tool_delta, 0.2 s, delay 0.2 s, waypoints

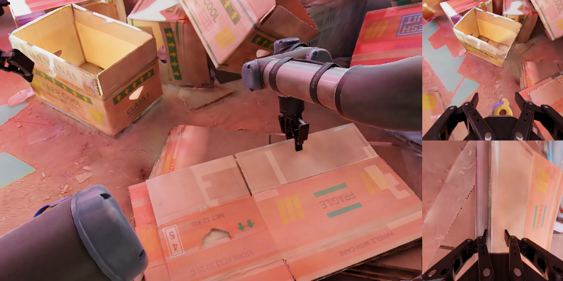R 260 779 784, 15 91 -40, 31 -43 -85, 44. L -446 453 675, 4 88 48, 100 0 -9, 87. Camera 867, 0 69 72, 100 0 0

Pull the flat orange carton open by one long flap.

R499507496500500499501
